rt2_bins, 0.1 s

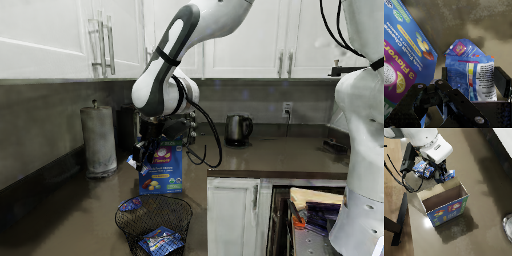R 604 -54 161, 25 -3 -97, -3 100 -4, 61. Camera 204 519 447, 36 -90 -23, -93 -37 0

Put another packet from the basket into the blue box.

0 124 126 143 133 125 119 195
